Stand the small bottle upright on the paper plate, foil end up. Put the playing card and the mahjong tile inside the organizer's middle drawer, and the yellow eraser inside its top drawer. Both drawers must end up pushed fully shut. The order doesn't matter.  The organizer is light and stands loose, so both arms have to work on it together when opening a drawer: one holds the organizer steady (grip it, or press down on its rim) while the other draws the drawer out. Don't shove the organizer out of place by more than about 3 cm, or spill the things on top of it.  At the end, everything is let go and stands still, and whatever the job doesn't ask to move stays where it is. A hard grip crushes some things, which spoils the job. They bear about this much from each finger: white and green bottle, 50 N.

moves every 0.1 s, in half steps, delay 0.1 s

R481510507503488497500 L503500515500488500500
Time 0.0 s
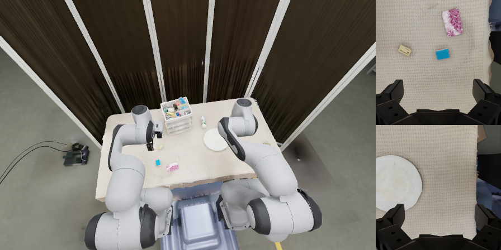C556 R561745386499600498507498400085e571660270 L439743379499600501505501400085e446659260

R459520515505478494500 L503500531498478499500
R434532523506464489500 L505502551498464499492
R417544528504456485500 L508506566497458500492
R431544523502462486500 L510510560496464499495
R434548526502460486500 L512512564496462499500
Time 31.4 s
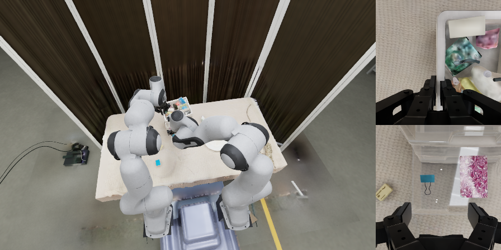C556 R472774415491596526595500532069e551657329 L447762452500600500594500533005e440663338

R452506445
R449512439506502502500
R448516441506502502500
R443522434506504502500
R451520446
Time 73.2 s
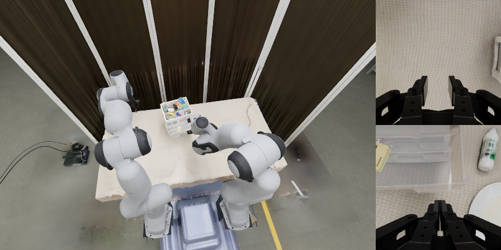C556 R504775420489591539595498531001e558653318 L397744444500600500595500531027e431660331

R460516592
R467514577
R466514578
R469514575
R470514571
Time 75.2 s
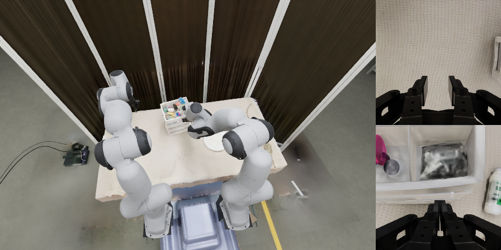C556 R495775445487591539595500532001e557660341 L397744444500600500595500531027e431660331

R493512515
R493510512
R494508511
R495506506
R496504505
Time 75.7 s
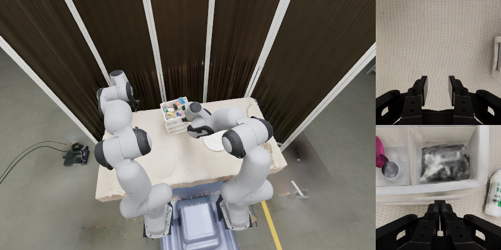C556 R495776446487592538595500532001e557661342 L397744444500600500595500531027e431660331

R496502505
R496502505
R496502505
R497502503
R497502503
R496502502
R496502502
R496502502
R496502502
R496502502
R505502478502500501530
R514502455502500501530
R543504445496502499540
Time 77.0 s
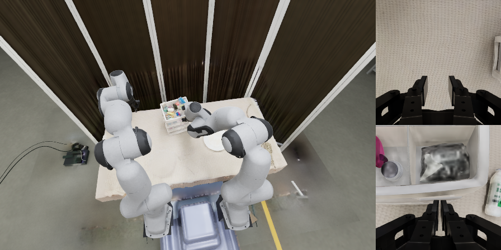C556 R495777446487592538595500532009e557661342 L397744444500600500595500531027e431660331

R571502442491504498540
R581492450491504498540
R595488473487506497539
R600486489484506494530
R602490502479508493521
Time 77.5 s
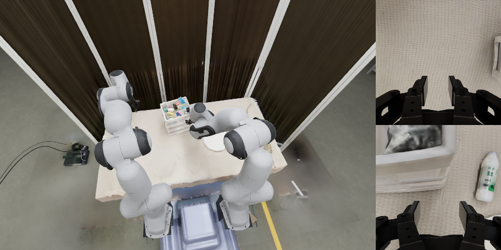C556 R505780443490594533596500529053e559660340 L397744444500600500595500531027e431660331

R577490501484504494512
R572490508483504496500
R571494512481504497500
R577498517478506498500
R560500516482504500500
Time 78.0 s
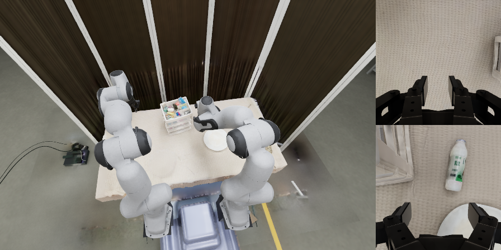C556 R521779446497597523597498523069e562660341 L397744444500600500595500531027e431660331

R560506524479504501500
R561512530476506501500
R566514539473508501500
R547510531479506503500
R517522542476506504506
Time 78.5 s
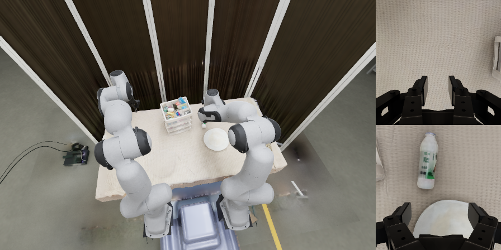C556 R535781452502599510598497517069e565663347 L397744444500600500595500531027e431660331

R488534549473506504506
R471542557471508504500
R456546560473508504500
R451542556476508504500
R450534547482508503500
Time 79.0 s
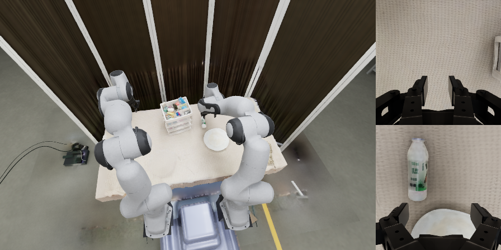C556 R535788461503600495599498513075e566673361 L397744444500600500595500531027e431660331

R457522540486506504500
R463510532490504502500
R471502525492504504500
R476496519493502502500
R479494516493502502500
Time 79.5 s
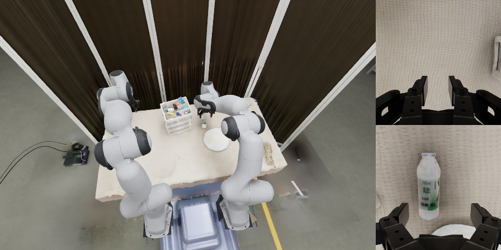C556 R529795467503599487600499509075e563685371 L397744444500600500595500531027e431660331

R480494515495502503500
R480494515495502503500
R479494513495502503500
R481490510
R484488507
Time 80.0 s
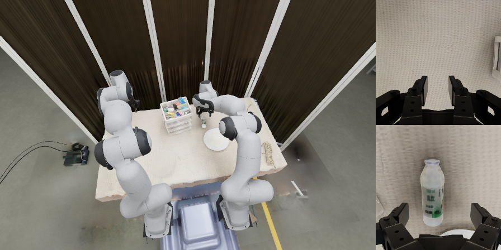C556 R528797469503599483600498507075e562690374 L397744444500600500595500531027e431660331

R486484504
R489482501
R490480500
R491478498
R491480498
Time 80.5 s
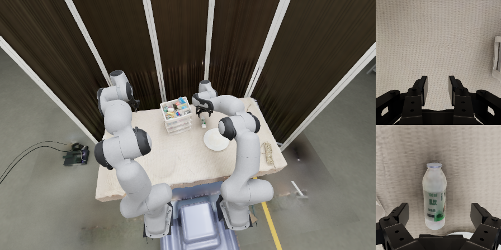C556 R527798470503598483600498507075e561691375 L397744444500600500595500531027e431660331

R491484495
R494488492
R495492491
R496494492
R499496492
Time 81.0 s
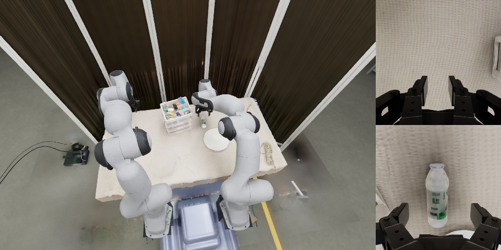C556 R526796471502598483600499507075e561691375 L397744444500600500595500531027e431660331

R501498493
R502500494
R502502494
R503502497
hold
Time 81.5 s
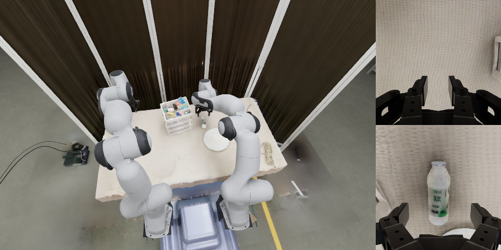C556 R525795470502598482600500507075e561691375 L397744444500600500595500531027e431660331

hold
hold
hold
hold
hold
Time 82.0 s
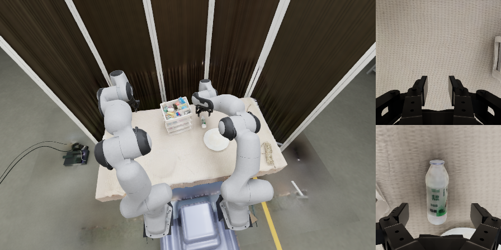C556 R526795470502598482600500507075e561690375 L397744444500600500595500531027e431660331

hold
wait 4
R497524500
R497548497
R497564495
R497572497
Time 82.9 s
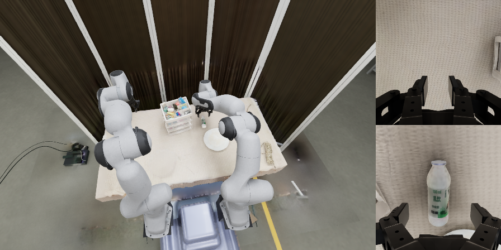C556 R525798469501598483600500508075e561691375 L397744444500600500595500531027e431660331

R499560502
R501552506
R504544508
R505540509
R506532508
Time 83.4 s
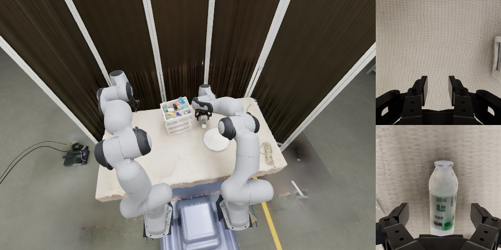C556 R524806468500598482600502508075e561694376 L397744444500600500595500531027e431660331

R508530509
R508530509
R508530509
R508534509
R508532509
